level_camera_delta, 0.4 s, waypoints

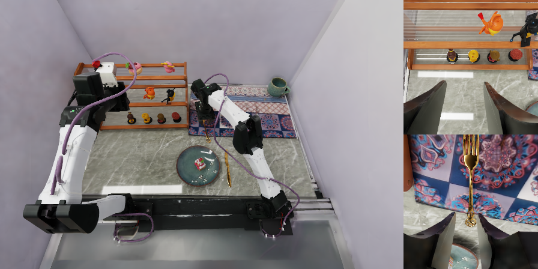R 32 787 553, -5 97 23, 98 0 20, 33. L -305 534 474, -2 49 87, 100 1 2, 54. Camera 859, 2 86 52, 100 -2 0

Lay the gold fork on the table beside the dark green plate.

R505556501500499499499 L500500500500500500501
